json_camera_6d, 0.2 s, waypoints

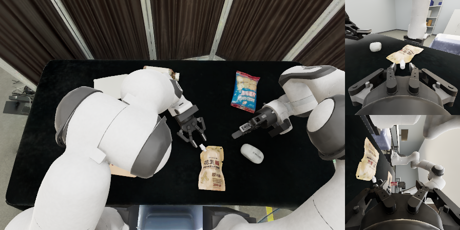R 252 68 720, -88 44 -18, 0 -38 -93, 85. L 118 115 838, 52 84 12, -82 54 -22, 41. Camera 853, 0 -37 -93
{"right": {"position": [0.252, 0.068, 0.720], "rotation": [0.473, 0.816, -0.332, 0.001, -0.377, -0.926], "gripper": 0.085}, "left": {"position": [0.118, 0.115, 0.838], "rotation": [0.252, -0.016, -0.968, -0.815, 0.535, -0.221], "gripper": 0.041}}

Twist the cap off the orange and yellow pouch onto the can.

{"right": {"position": [0.252, 0.068, 0.720], "rotation": [0.473, 0.816, -0.332, 0.001, -0.377, -0.926], "gripper": 0.085}, "left": {"position": [0.124, 0.125, 0.843], "rotation": [0.250, -0.015, -0.968, -0.812, 0.541, -0.218], "gripper": 0.042}}
